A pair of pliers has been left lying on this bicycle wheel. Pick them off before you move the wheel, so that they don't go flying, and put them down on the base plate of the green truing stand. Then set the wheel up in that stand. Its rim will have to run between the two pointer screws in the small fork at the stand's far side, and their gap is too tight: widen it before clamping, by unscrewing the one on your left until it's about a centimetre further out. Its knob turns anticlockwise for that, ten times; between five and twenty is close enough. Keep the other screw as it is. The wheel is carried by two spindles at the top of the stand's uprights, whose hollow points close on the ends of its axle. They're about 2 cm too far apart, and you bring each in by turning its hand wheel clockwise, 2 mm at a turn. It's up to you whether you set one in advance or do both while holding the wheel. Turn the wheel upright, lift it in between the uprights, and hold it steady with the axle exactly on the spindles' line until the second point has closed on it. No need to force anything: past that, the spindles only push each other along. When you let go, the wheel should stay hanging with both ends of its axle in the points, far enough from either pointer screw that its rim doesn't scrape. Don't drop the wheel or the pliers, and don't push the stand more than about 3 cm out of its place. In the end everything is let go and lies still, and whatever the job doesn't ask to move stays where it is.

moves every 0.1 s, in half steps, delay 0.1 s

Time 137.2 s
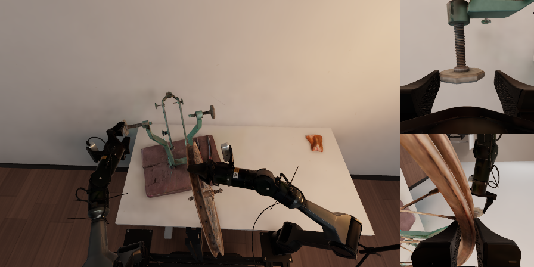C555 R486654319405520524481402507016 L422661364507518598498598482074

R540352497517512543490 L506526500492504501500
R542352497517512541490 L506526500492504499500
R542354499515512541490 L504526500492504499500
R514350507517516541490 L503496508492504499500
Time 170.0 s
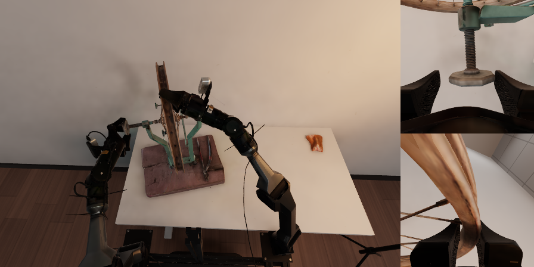C555 R466609361409471531515410460018 L423659369510524597498597476074

L482466555
L481468547510496499500
L485492523512494499500
L490520505514494499500
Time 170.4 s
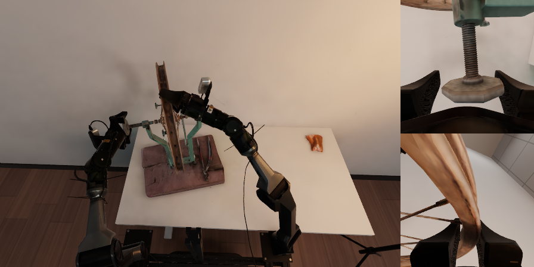C555 R466609361409471531515410460018 L422661377511527596498596473074

L492534495512494499500
L502536466
L512528441
L512524445
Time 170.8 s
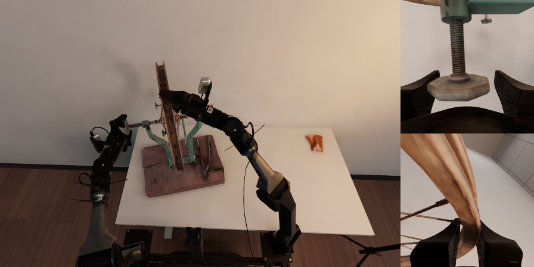C555 R466609361409471530515410460018 L421663374508519598500598480074

L513524455494504502500
L500500500500500500500
L500500500
L498504506
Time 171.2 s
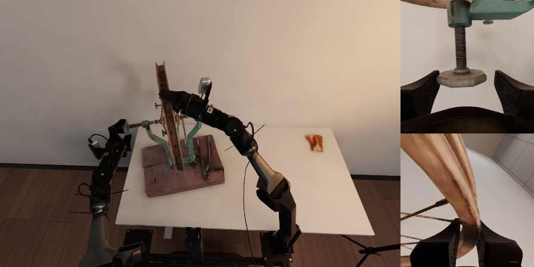C555 R466609361409472530515410460018 L422662368507517598500599483074

L498504506
L498504506
L498504504
L498504506
L498504506
L498504504
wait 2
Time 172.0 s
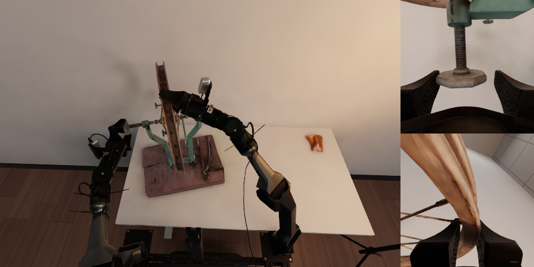C555 R466609361409472530515410460018 L422662369507517598500599483074

hold
L505492488494502500500
L510484475490504503500
L510484475490504501500
L507486480496504502500
L505488486
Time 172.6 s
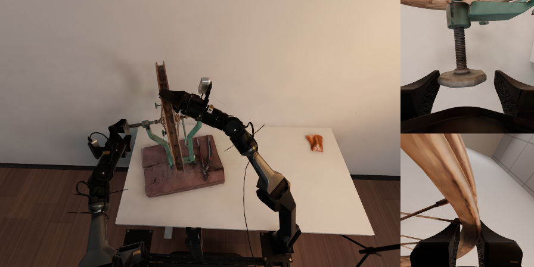C555 R466609361409471530515410460018 L423661367508522597498598478074

L505488490
L505488490
L505488490
L503490492
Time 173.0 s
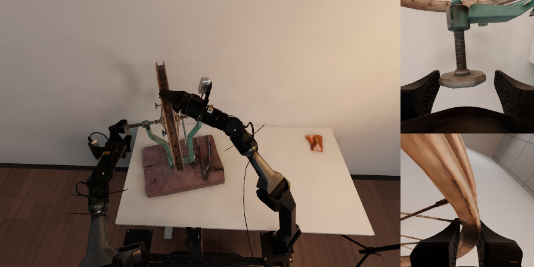C555 R466609361409471531515410460018 L423661366509522597498597478074

L500492494
L498496498
L500498498
hold
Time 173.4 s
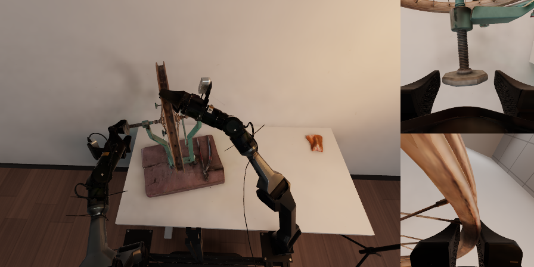C555 R466609361409471531515410460018 L423660366509522597498598478074

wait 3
L498488502
L498478504500498498500
L494466528
L486464555
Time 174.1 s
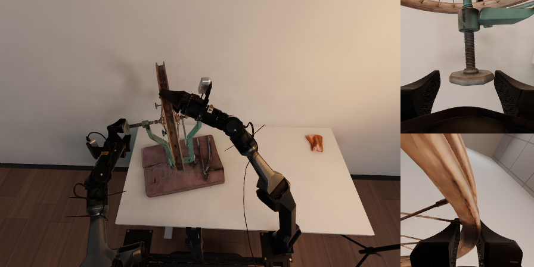C555 R466609361409471531515410460018 L423658366510523597499597477074

L480456563
L480460559508496499500
L479460549514494501500
L484486525516494501500
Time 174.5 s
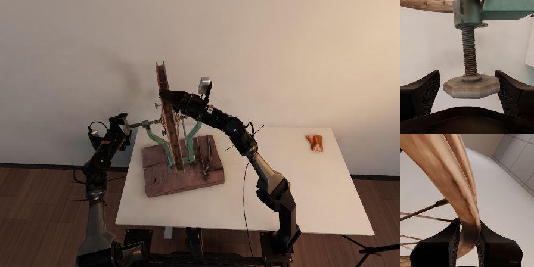C555 R466609361409472530515409460018 L422661376512529595498596471074

L488514505516494501500
L492528495514492499500
L500534466508494499500
L508532441
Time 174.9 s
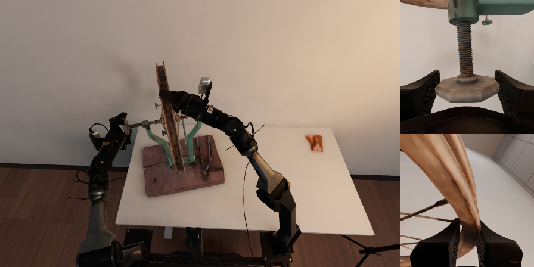C555 R466609361409472530515409460018 L421663375510523597499597477074

L511518447
L511518455
L510518463494500500500
L507490482492500501500
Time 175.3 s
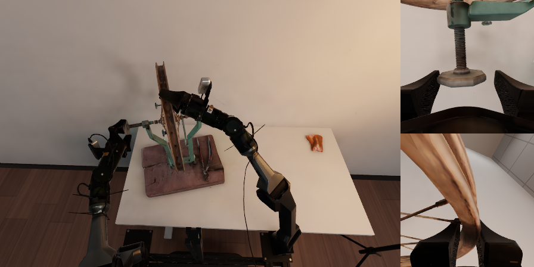C555 R466609361409472530515409460018 L423661367508518598499598482074

L504464500492502501500
L496452532494502500500
L490456559
L484456565
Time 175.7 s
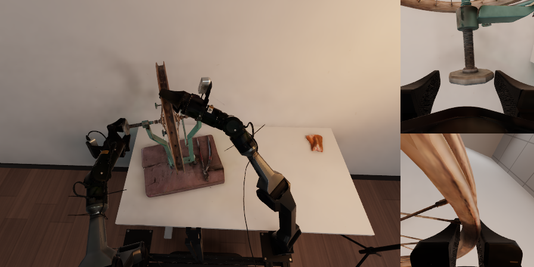C555 R466609361409471531515409461018 L423659368510524597498597476074

L482458557508496497500
L483460549514494499500
L488488525516494499500
L492516507516494499500
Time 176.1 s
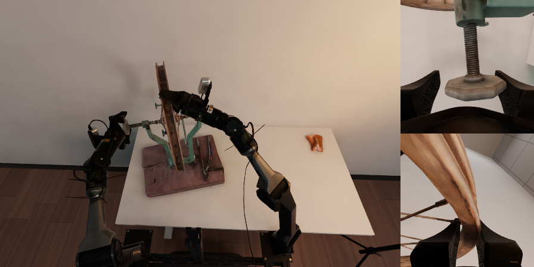C555 R466609361409472530515409461018 L422660376511529595498596471074

L494530496514494499500
L502534468508496499500
L512532441
L511518447
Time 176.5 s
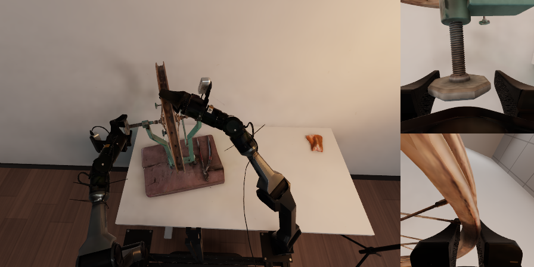C555 R466609361409472530515409461018 L422663374509521597499598479074

L511520453
L510520463494500500500
L507492482492500499500
L502464500492500501500
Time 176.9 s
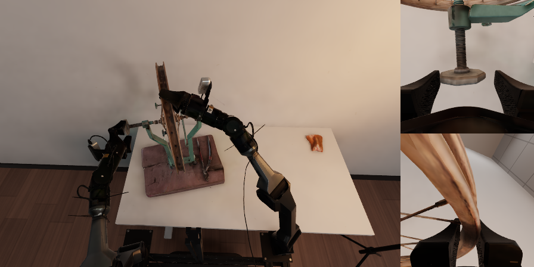C555 R466609361409472530515409461018 L423661365508519598499598481074

L496454532494502500500
L490458559
L486462565
L484464559506496498500
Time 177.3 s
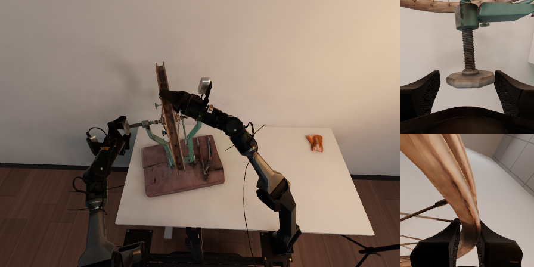C555 R466609361409472530515409461018 L423659370510526596497597474074

L485468547512496499500
L488492527514494499500
L493518509516494499500
L494526498514492497500
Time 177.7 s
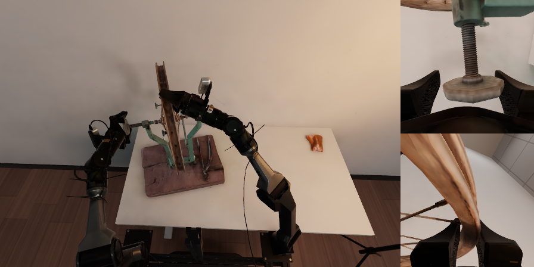C555 R466609361409472530515409461018 L421661376511525596498597475074

L502530468508494499500
L512526441
L513518447
L511518457
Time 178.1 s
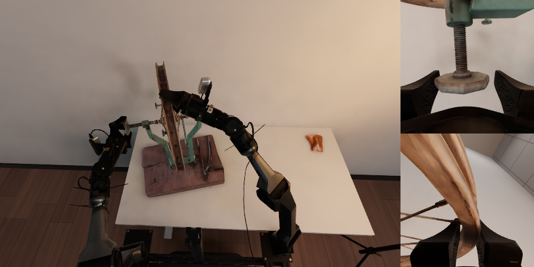C555 R466609361409472530515409461018 L422662369508519598499598481074

L512516463494502500500
L509490481494502500500
L504464498494502500500
L496454532
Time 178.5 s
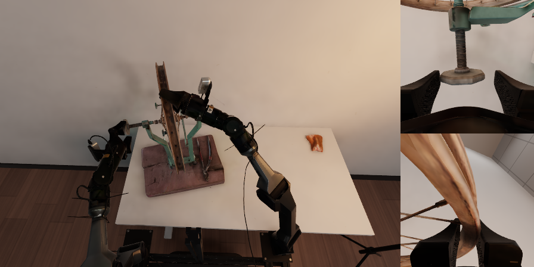C555 R466609361409472530515409461018 L423660365508519598499598481074

L488458559
L482462565
L482464557506496500500
L481466549512494499500
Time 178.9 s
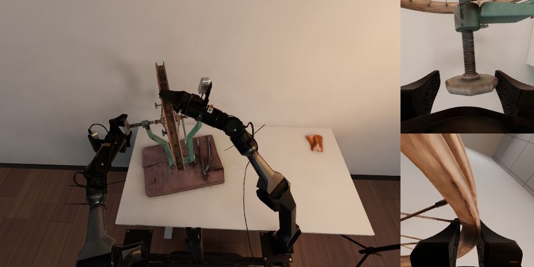C555 R466609361409472531515409461018 L423660374511529595498596471074

L486490525516494499500
L488516507516494501500
L492526497514494501500
L500530466506494500500
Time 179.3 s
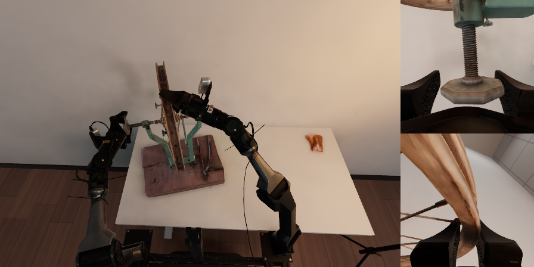C555 R466609361409472531515409461018 L422661376510523597498597477074

L508528441
L511516447
L509516457
L510514463
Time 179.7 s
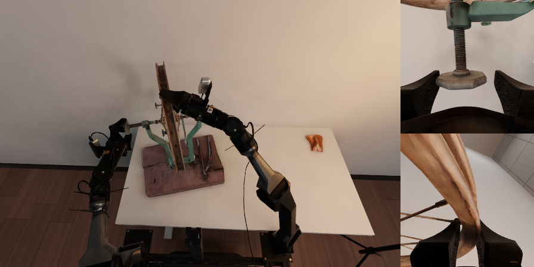C555 R466609361409472531515409461018 L423662368508519598500598481074

L507490480494502500500
L504464498494502500500
L496454532
L486456559
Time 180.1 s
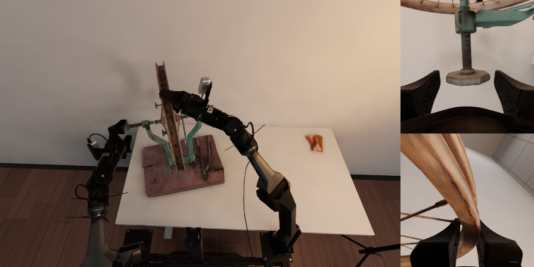C555 R466609361409472531515409461018 L424658366510522597498598478074

L480460565
L480464559508496499500
L479464549512494499500
L486492525514494499500
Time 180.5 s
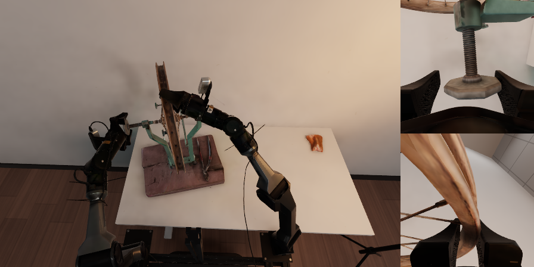C555 R466609361409472531515409461018 L423660375512529595498596471074

L488520505514492499500
L490528497514492499500
L500532468508494499500
L512528443
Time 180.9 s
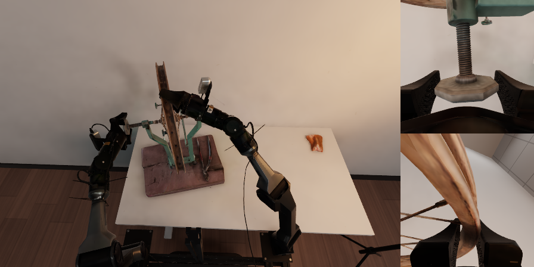C555 R466609361409472531515409460018 L422663376509523597499597477074

L513516447
L513518455
L512516463494502500500
L509492481492502501500
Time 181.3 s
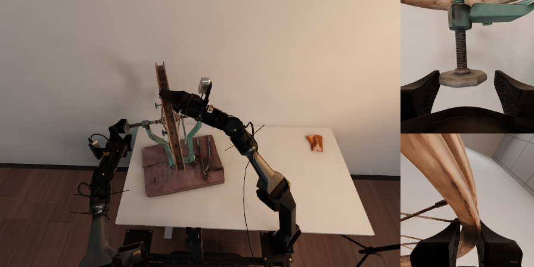C555 R466609361409472531515409460018 L423661366508518598500598482074

L506466500492502501500
L494454532
L488458559
L484462565
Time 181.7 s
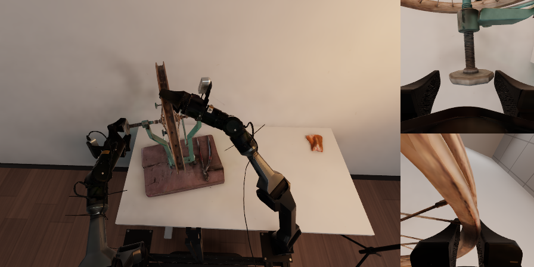C555 R466609361409472530515409460018 L423659369510525596498597475074

L484464557508498497500
L485468547512496499500
L488494527514494499500
L491518509516494499500
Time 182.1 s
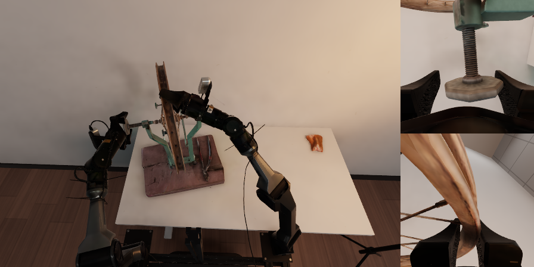C555 R466609361409472531515409460018 L422661376511528595498596472074

L492526499514494499500
L502530472508496499500
L507524453
L511518447
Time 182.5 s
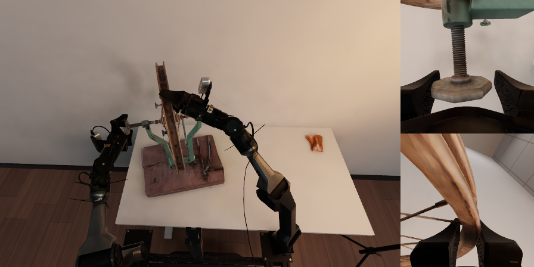C555 R466609361409472531515409460018 L422663374509521597499598479074

L508522465
L508524473494500500500
L508522475492500501500
L508520475492500501500
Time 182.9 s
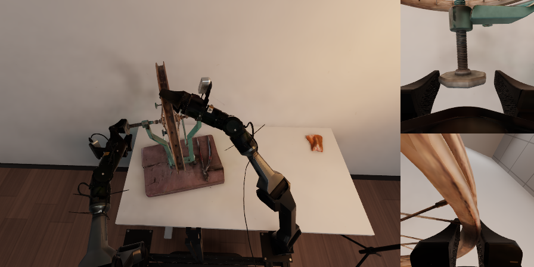C555 R466609361409472531515409460018 L423661367508518598500598482074

L505504488492502503500
L504488500492502501500
L504490504494502500500
L500496506
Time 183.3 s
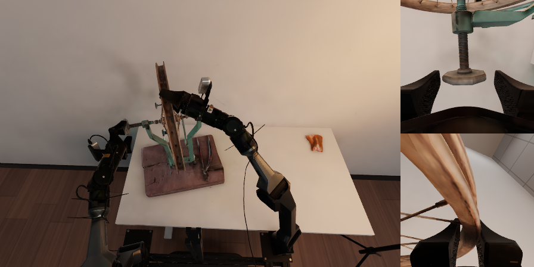C555 R466609361409472531515409460018 L424659365508520598499598480074

L500508506
L500510506
L500508506
L500508506
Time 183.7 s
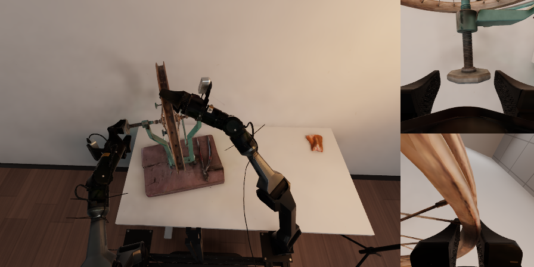C555 R466609361409472531515409460018 L424659365508520598499598480074

L500508506
L500504504
hold
hold
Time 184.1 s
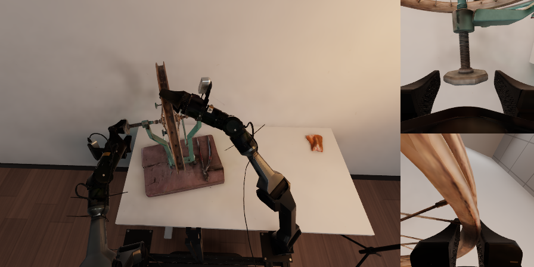C555 R466609361409472531515409460018 L424660366508521597499598479074

hold
hold
L498490502
L496480504
L492470529
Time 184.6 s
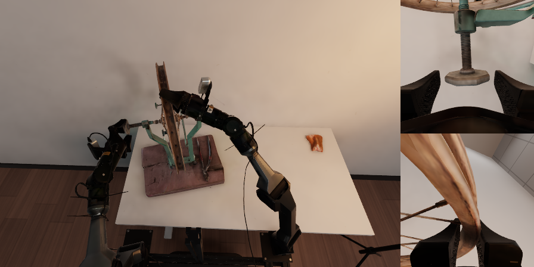C555 R466609361409472531515409460018 L424659366509521597499598479074

L483464551
L480460557
L479464551508496499500
R502500500 L479466543512494499500
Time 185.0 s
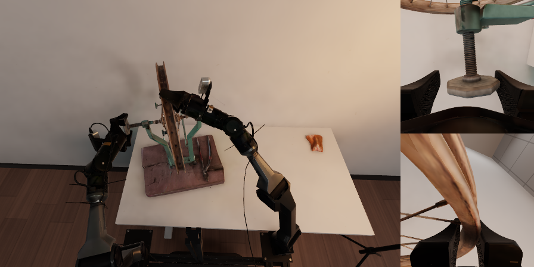C555 R466609361409472531515409460018 L423660374512529595498596471074

L481490521516492499500
L486516501516492499500
L487524491516492499500
L499526462508496499500
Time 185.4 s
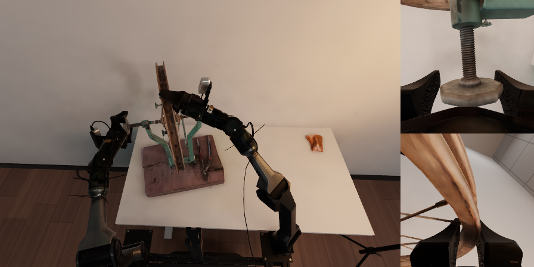C555 R466609361409472531515409460018 L422663377510524597499597476074

L508518435506496500500
L508514439
L507516447
L507516455
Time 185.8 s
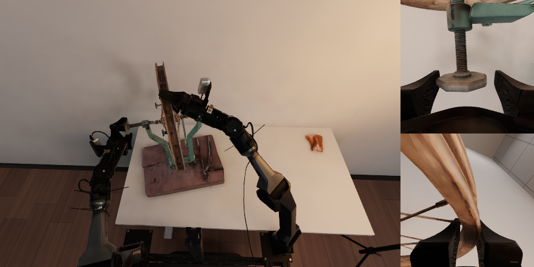C555 R466610361409472530514410460018 L423662369508519598499598481074

L504490474494500500500
L501464492494502500500
L496454526
L485452553
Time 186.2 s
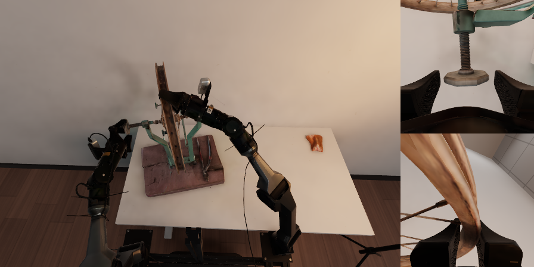C555 R466610361409472530514410459018 L424659366509521597499598479074

L482462559
L479464551506494500500
L477466542512494499500
L481492521516492501500
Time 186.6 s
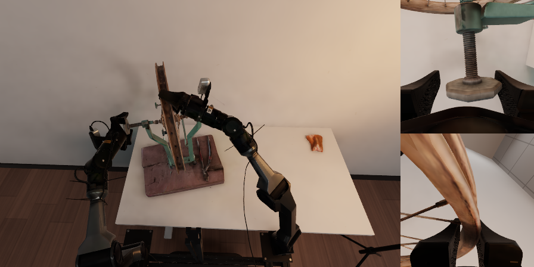C555 R466610361409472530514410459018 L423661376512530595498596470074

L486516503516492501500
L487524493514492499500
L499526462508496499500
L510518435506498500500
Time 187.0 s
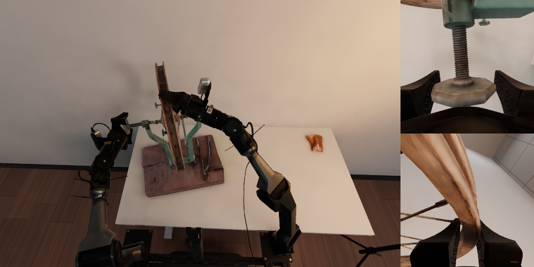C555 R466610361409472530514410459018 L422663377510524597499597476074

L510514439
L509516447
L509516455
L504492474494500500500
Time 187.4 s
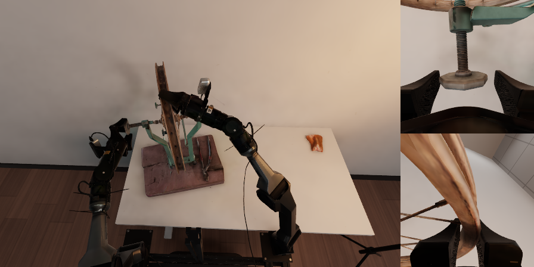C555 R466610361409472530514410460018 L423661368508518598499598482074

L501468492494500500500
L494456526
L487454553
L484462559
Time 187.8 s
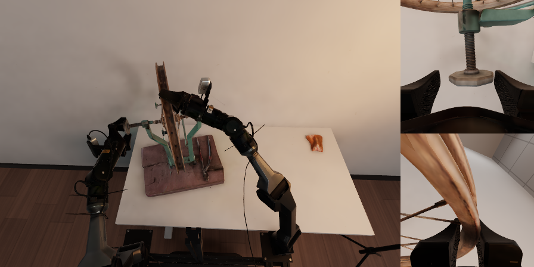C555 R466609361409472530515409461018 L424659369510525596498597475074

L483464553506496498500
L483468543512496499500
L485492521514494499500
L488518501516494499500
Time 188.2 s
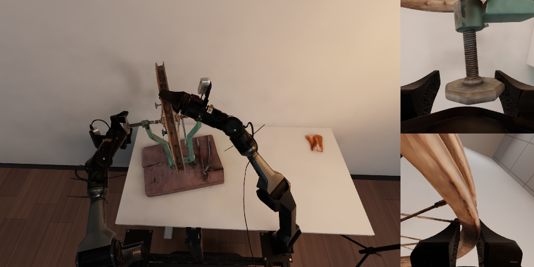C555 R466609361409472530515409461018 L423660376511529595497596471074

L489526493514494499500
L499526462508496499500
L508518435506496500500
L508514439
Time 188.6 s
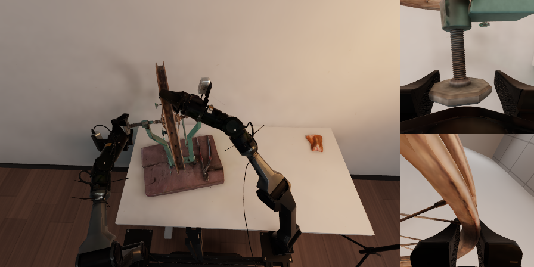C555 R466610361409472530515409461018 L423662373509520597499598480074

L507518447
L507518457
L504492474494500498500
L501468492492500501500
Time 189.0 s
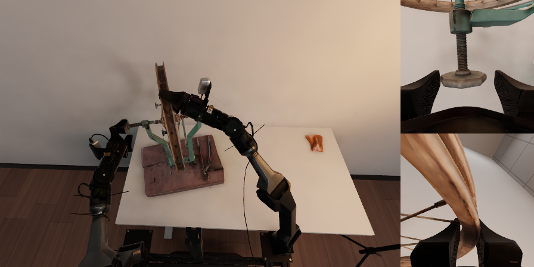C555 R466610361409472530515409461018 L424661367508519598499598481074

L494454526
L485454553
L484462559
L481464553510496497500
